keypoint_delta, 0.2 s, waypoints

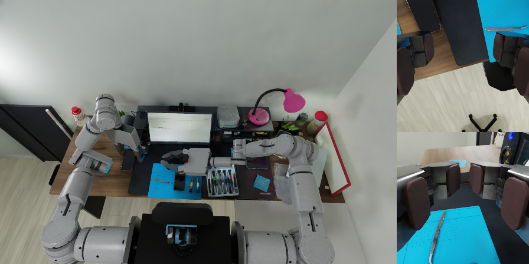R -197 1166 597, -94 30 18, 21 5 98, 23. L -354 1088 583, 0 100 0, 94 0 -35, 93. Camera 1334, 1 82 57, 100 -1 0

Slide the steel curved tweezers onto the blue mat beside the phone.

R502484510501501505499500496 L500500500496500502504500499
